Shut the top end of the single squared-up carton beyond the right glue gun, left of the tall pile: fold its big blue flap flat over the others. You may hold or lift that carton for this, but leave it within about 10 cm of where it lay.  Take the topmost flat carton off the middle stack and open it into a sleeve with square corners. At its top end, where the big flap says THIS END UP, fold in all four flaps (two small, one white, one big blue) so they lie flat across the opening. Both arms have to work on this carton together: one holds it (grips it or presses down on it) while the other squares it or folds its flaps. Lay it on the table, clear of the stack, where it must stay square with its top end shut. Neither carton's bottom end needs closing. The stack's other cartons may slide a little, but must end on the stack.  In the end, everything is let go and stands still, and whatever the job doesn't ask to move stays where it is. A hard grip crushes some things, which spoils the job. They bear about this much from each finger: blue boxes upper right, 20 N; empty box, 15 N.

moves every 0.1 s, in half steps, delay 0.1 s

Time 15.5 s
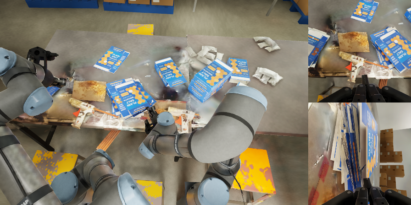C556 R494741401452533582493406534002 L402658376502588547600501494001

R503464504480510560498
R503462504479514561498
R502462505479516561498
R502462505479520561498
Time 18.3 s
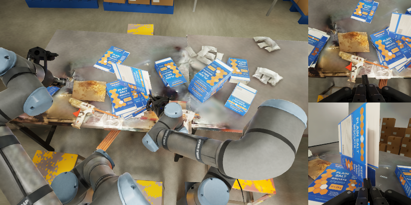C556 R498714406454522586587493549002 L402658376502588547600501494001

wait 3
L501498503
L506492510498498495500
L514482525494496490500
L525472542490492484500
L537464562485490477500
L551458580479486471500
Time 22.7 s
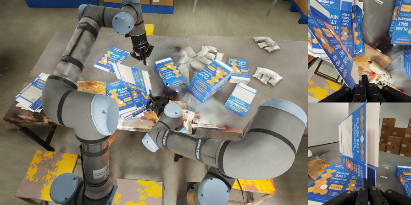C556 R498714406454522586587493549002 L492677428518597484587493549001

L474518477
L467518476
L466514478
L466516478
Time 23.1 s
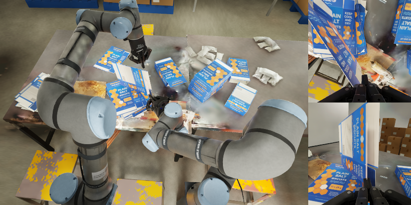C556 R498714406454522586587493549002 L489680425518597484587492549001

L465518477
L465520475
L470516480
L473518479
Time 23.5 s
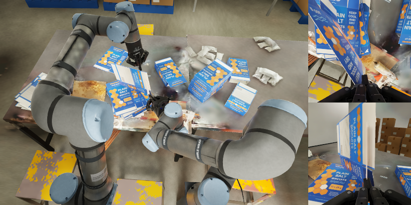C556 R498714406454522586587493549002 L485682422518597484587492549001

L476522481
L478524482
L482520486
L484522487
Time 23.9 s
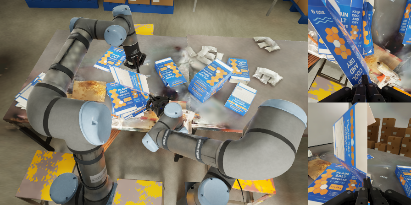C556 R498714406454522586587493549002 L483685420518597484587492549001

L489522487
L489518490
L493518492
L493518492
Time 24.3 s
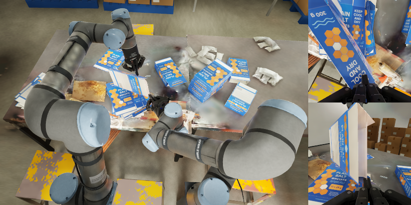C556 R498714406454522586587493549002 L482687419518597484587492549001

L497514494
L497514494
L498514495
L497510496
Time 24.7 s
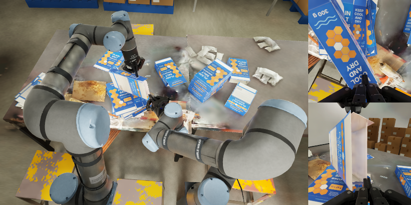C556 R498714406454522586587493549002 L481689418518597484587492549001

L497510496
L497508496
L499506497
L499504497
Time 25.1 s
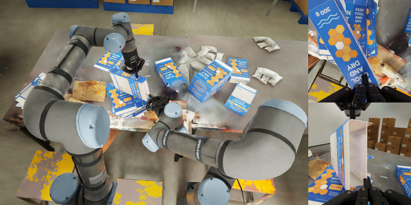C556 R498714406454522586587493549002 L481691418518597484587492549001

L496500498
L492498498
L489496499
L488496501
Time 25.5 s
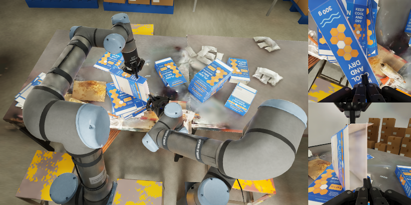C556 R498714406454522586587493549002 L481691418518597484587492549001

L487496500
L489496499
L489496499
L489496499503500499540
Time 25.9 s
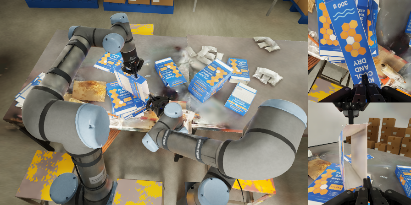C556 R498714406454522586587493549002 L480691418518597484587492549001

L489496499503500499540
L489496499503500499540
L489496499502500501540
L489498499500500500540
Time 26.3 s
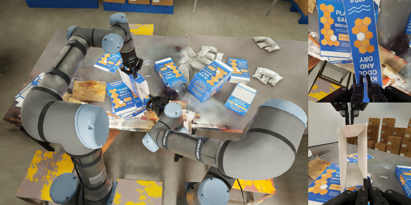C556 R498714406454522586587493549002 L479691418518597485587492549023

L489498499500500500540
L489498499500500500540
L489498499500500500540
L491498500500500500540
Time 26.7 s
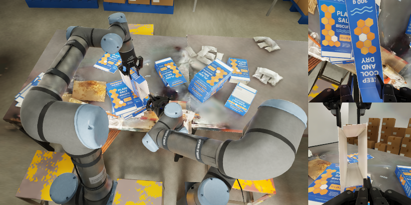C556 R498714406454522586587493549002 L478691418518597485587492549055

L494498499500500500532
L496498500500500500519
L496498498500500500509
L496498498500500500506
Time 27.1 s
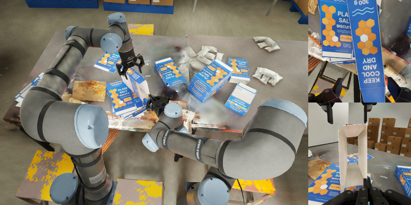C556 R498714406454522586587493549002 L477691418518597484587492549086

L498498499
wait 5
L511506497
L521510495
L531516492
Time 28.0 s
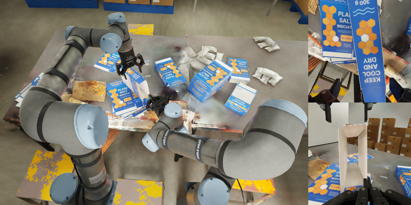C556 R498714406454522586587493549002 L477691418518597484587492549088

L539518491
L534518491
L536520492503500499500
L539522491
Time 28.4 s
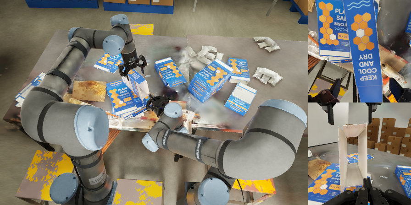C556 R498714406454522586587493549002 L481692417518597485587492549088

L540522492
L541522490
L536518492
L531522493
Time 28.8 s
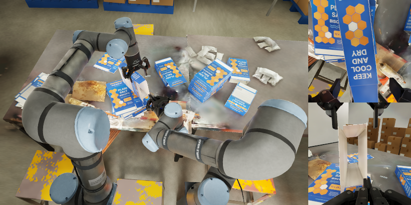C556 R498714406454522586587493549002 L486694416518597486587491549088

L525526495
L520530497
L517530498
L515524501
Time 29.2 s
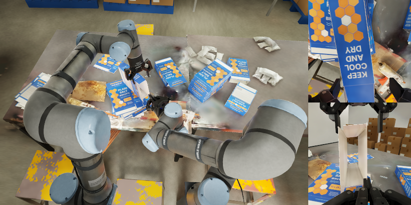C556 R498714406454522586587493549002 L488697415518597486587491548088

L514516503
L513510505
L515506506
L511500506
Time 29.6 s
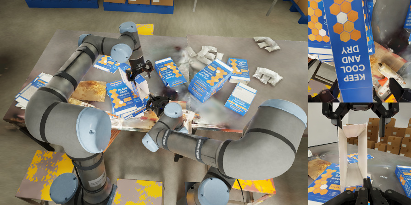C556 R498714406454522586587493549002 L489699415518597486587491549088

L508494506
L504490505
L503488504
L503490504
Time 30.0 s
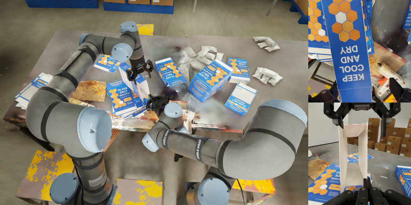C556 R498714406454522586587493549002 L490698416518597486587491549088

L503494504
L501496503
L497500501
L496500500
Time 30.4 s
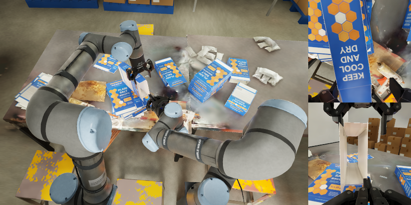C556 R498714406454522586587493549002 L490697416518597486587491549088

L494500499
L495500497
L493500496
L496500495
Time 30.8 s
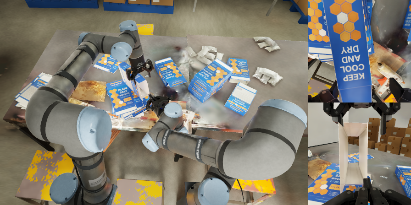C556 R498714406454522586587493549002 L489697416518597486587491549088

L495500497
L495502497
L493502496
L493502496
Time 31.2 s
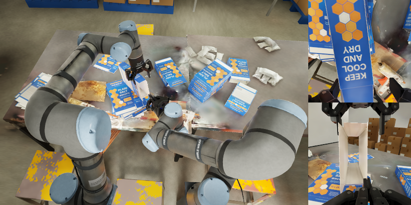C556 R498714406454522586587493549002 L489697415518597486587491549088

L493500496
L493500496
L493500496
L495500497
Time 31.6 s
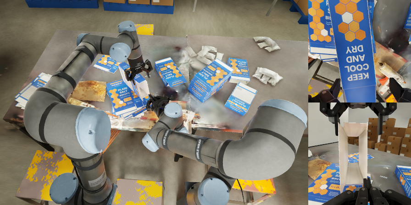C556 R498714406454522586587493549002 L488697415518597486587491549088

L496500498
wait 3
L492498507499496502500
L484498514497492501500
L478496520496488503500
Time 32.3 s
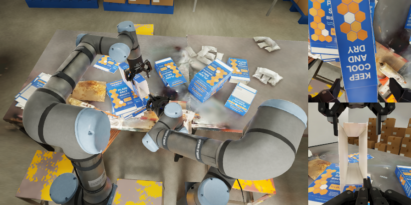C556 R498714406454522586587493549002 L487697415518597486587491549088

L476496524495486502500
L476498524495486502500
L479498523495486502500
L480498521495488502500
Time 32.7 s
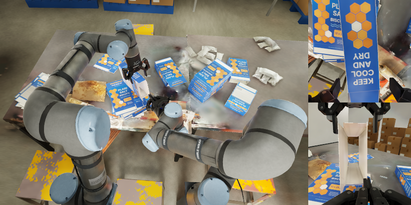C556 R498714406454522586587493549002 L484697417518597485584493553088

L483498520497488501500
L485498517497490501500
L491504513497494501500
L496508507
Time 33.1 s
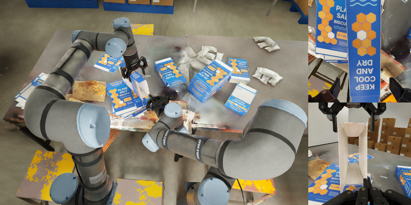C556 R498714406454522586587493549002 L482696419518597485582494558088

L500512504
L502514501
L502516501
L503516499
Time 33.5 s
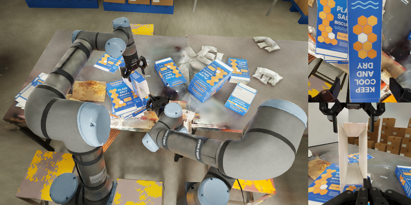C556 R498714406454522586587493549002 L482697420518597484581494558088

L503518499
L503516499
L503514499
L504514497
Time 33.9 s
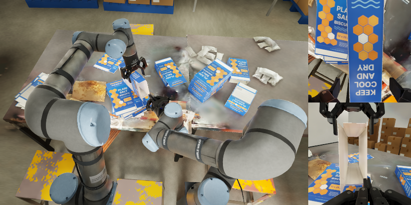C556 R498714406454522586587493549002 L481698420518597484581494558088

L504514497
L505514498
L505512498
L505510498
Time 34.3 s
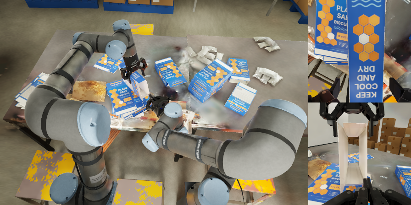C556 R498714406454522586587493549002 L482700419518597484581494558088

L504508500
L503508499
L503506499500500500460
L503506499500500500460
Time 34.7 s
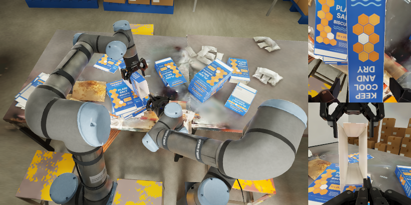C556 R498714406454522586587493549002 L482700419518597484581494558088

L503504499500500500460
hold
L502502501500500500460
L500500500500500500460
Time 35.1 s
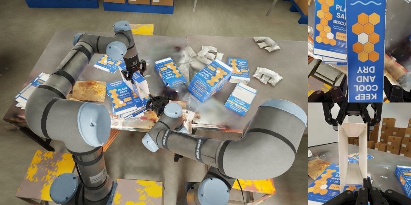C556 R498714406454522586587493549002 L482701419518597484581494558054

L500500500500500500460
L500500500500500500460
L500500500500500500460
hold
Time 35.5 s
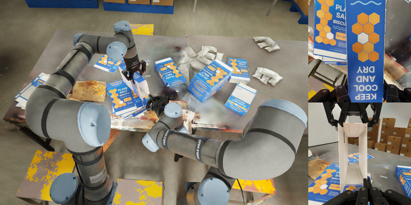C556 R498715406454522586587493549002 L482701419518597485581494558054

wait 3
R500500500500500500514
R500500500500500500508
R500500500500500500508
R500500500500500500508
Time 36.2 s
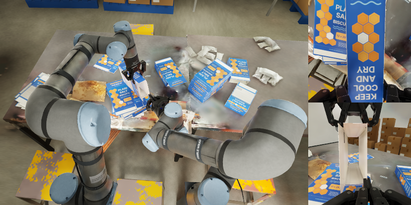C556 R498714406454522586587493549007 L482701419518597485581494558054

hold
hold
hold
hold
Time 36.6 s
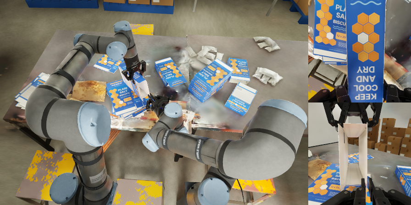C556 R498715406454522586587493549010 L482701419518597484581494558054

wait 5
L501500503501506498490
L500500504501512498490
L502500505504516497490
L503500508504520497490
L502498510504520497490
L501498507504514497490
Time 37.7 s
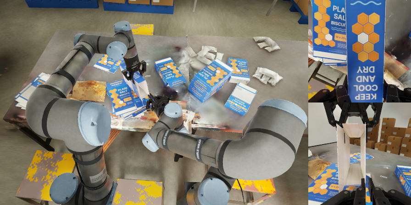C556 R498715406454522586587493549010 L482701420518597484585493553054

L502498505503510499490
L501498503503506499490
hold
hold
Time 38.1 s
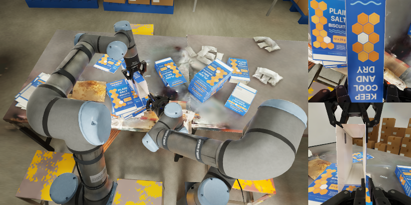C556 R498714406454522586587493549010 L482701420518597484587492549054

hold
hold
hold
hold
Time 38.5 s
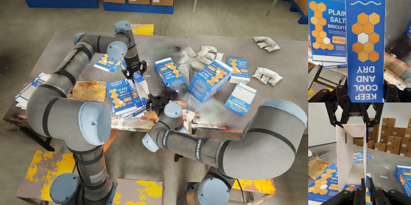C556 R498714406454522586587493549010 L483701420518597485587491548054

hold
R508498493
R517496484
R523496478
R508496475500500500490
R493496474501500498490
R477496475501498498490
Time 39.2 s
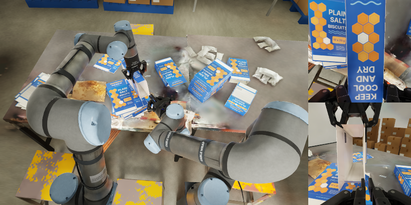C556 R500714403454522586587493549010 L483701420518597485587491548054

R471496478
R465496477
R462498478
R459498479
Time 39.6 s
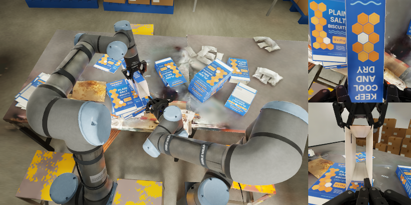C556 R496714401453522586587492549000 L482701420518597485587492548054

R456498480
R462498482
R460500481
R460500481
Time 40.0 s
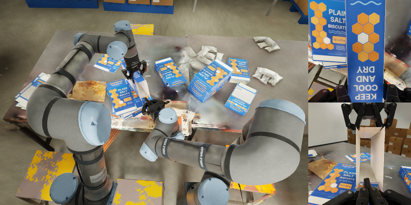C556 R491713398453522586587492549000 L482701420518597485587492548054

R458500481
R456500480
R462500482
R465502498
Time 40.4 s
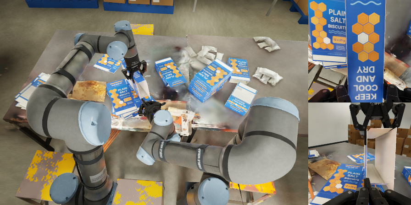C556 R487713396453522586587492549000 L482701420518597485587492548054

R469502511
R471504525
R474504534
R478502534
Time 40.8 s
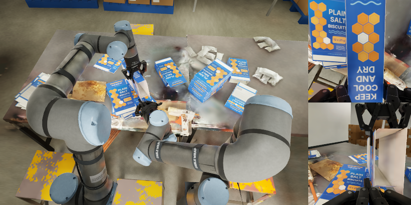C556 R483713397453522586587492549000 L482701420518597485587492548054

R493500535
R507498535
R517496536
R524496537
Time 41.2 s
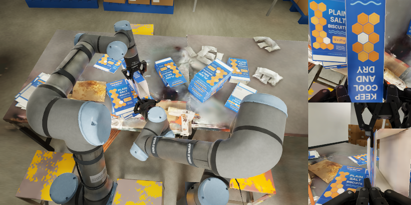C556 R482713401453522586587492549000 L483701420518597485587492548054

R527494539
R525496531
R521496533
R517498536
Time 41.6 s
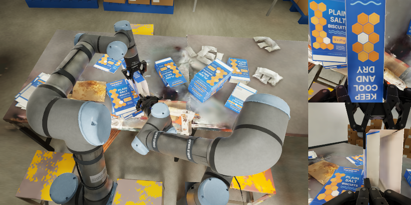C556 R485713406453522586587492549000 L483701420518597485587492548054

R516500542
R514500539
R515500532
R517500527
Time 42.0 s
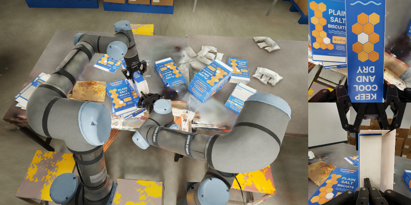C556 R487713410453522586587492549000 L483701420518597485587491548054

R513500518
R510498512
R511502497
R511506483
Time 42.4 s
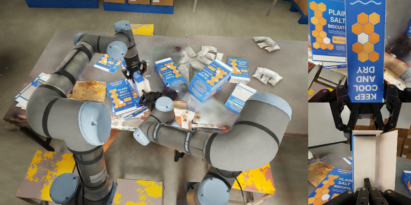C556 R489713412453522586587492549000 L483701420518597485587491548054

R515510472
R518510462
R518510457
R519512456
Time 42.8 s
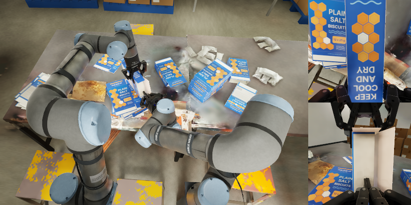C556 R490714409453522586587492549000 L483701420518597485587492548054

R519512456
R518510462
R516518470
R515528476
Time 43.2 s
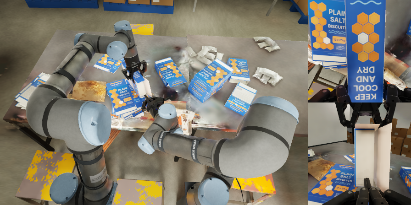C556 R492715404453522586587492549000 L483701420518597485587492548054

R512536481
R510536485
R511540488
R510542489
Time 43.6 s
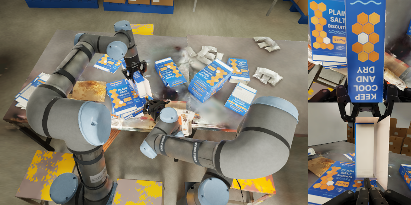C556 R494719402453522586587492549000 L483701420518597485587492548054

R510546489
R510542489
R510544489
R510544489
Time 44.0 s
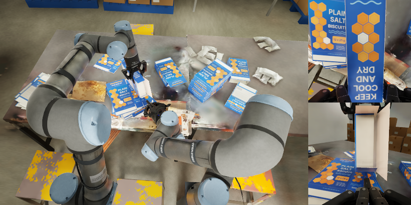C556 R495724400453522586587492549000 L483701420518597485587492548054

R510546489
R510542489
R501534503
R494528515
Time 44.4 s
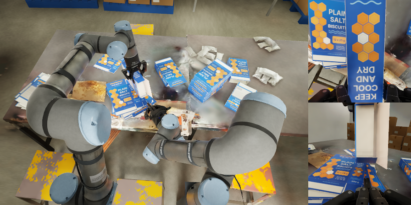C556 R496729399453522586587492549000 L483701420518597485587492548054

R486522527
R482518535
R483514532
R477474535
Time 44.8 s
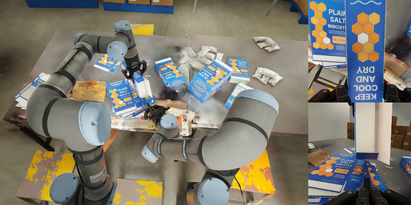C556 R494731402453522586587492549000 L483701420518597485587492548054

R473434540
R469420542
R467414546
R470414541
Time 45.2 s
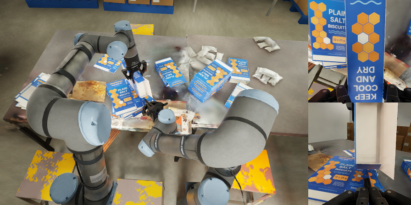C556 R491725407453522586587492549000 L483701420518597485587492548054

R474416534
R481436524
R488454514
R504446488
